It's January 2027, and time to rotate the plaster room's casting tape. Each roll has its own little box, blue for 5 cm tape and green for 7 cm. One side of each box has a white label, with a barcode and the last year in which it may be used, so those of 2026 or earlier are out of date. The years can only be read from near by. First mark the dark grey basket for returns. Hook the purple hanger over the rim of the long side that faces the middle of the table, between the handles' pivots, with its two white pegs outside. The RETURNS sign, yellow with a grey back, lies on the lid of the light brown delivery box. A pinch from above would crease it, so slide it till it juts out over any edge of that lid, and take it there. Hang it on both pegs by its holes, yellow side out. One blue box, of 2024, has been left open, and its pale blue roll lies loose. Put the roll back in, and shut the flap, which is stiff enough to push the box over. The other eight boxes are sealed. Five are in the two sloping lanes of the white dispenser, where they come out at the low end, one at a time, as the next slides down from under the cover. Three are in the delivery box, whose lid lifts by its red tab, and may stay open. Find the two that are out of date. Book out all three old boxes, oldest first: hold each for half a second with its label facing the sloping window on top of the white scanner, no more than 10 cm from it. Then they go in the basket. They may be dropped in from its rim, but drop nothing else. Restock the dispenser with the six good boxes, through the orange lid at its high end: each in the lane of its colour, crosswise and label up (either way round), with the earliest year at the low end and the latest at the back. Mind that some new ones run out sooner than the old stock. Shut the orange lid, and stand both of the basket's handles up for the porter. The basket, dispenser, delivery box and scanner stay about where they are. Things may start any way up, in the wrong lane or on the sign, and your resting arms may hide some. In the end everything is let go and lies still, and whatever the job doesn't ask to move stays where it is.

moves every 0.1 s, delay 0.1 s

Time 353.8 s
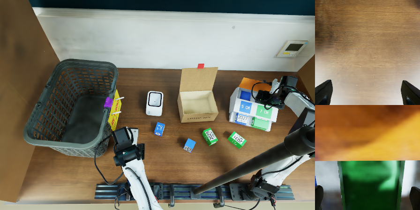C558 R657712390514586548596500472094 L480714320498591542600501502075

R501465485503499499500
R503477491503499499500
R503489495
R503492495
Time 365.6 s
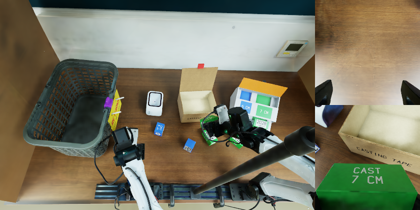C558 R569701350458570558587512547078 L480714320498591542600501502075

R479518485500497499500
R475520484501496499500
R469522480501494499500
R480525483499496497500
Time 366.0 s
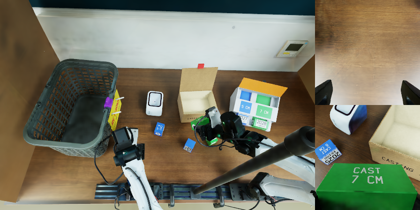C558 R559699347450563559582513555078 L480714320498591542600501502075

R481526484499496497500
R476526483500496498500
R470527479501494498500
R481528483499496497500
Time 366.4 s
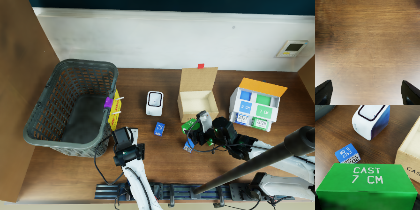C558 R546699342440557557575513565078 L480714320498591542600501502075

R482529484500496496500
R478529483501496497500
R471532478502493498500
R483532483500496496500
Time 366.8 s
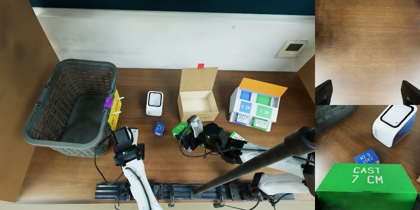C558 R535700337433551554568513573078 L480714320498591542600501502075

R484536484501496495500
R480537485503494496500
R474541481504492495500
R486540484502494492500
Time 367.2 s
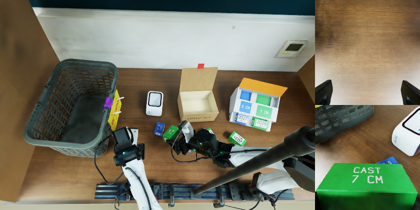C558 R524704333426544550561513578078 L480714320498591542600501502075

R485540486504493493500
R480538489507493496500
R481541488506492494500
R486542488505493493500
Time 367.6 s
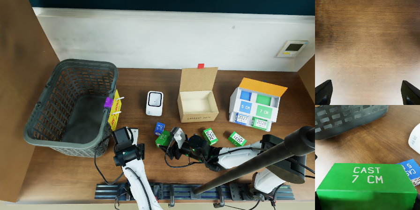C558 R517710330422541547555509583078 L480714320498591542600501502075

R486533492505493496500
R487531493504494496500
R491534492503495495500
R496533492502496495500
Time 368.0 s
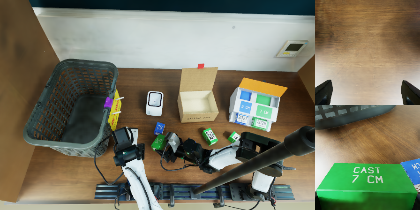C558 R512720329420540545550503587078 L480714320498591542600501502075

R498532492501497495500
R500529493500498495500
R500526493499498496500
R501524494499498496500
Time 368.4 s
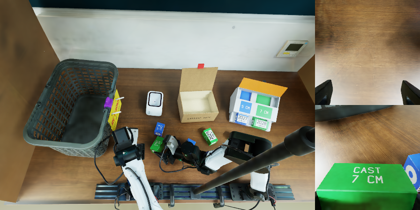C558 R511725329420540544549501587078 L480714320498591542600501502075

R501524494499498496500
R502522494499499496500
R502519494500499496500
R502516494500499496500
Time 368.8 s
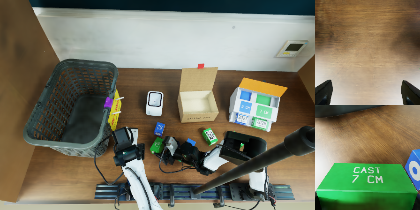C558 R511728329419540543548501588078 L480714320498591542600501502075

R502515494500499496500
R502515494499499496519
R502515494499499496519
R503514495499499496511
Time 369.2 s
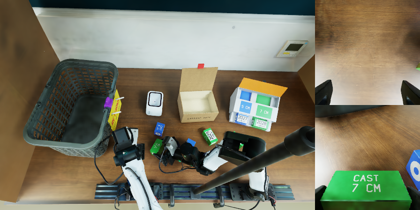C558 R511728328419540543548501588085 L480714320498591542600501502075

R504513496499500497500
R504509498
R504506498
R508502497
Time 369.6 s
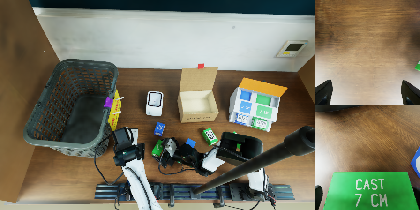C558 R510731327419542542547500588096 L480714320498591542600501502075

R513498494
R517494493
R515485493
R512471495
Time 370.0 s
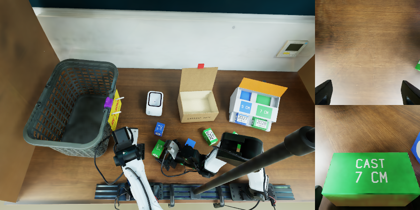C558 R514734325421545541546500589096 L480714320498591542600501502075

R512466495
R512466496
R512467496
R508476498
